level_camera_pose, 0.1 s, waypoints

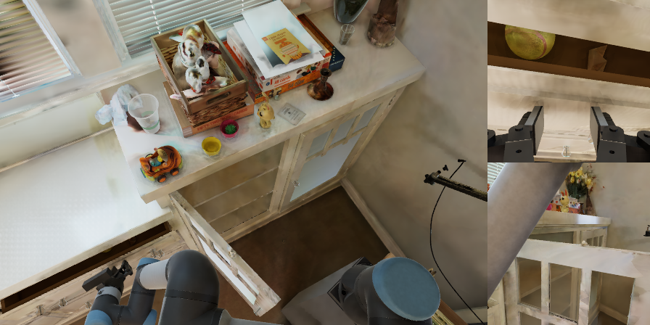R -448 1211 192, -16 72 68, 86 -25 46, 38. Camera 1256, 1 89 46, 100 -1 0
R388803298484572568586475546038

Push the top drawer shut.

R382802310480565573586476545038
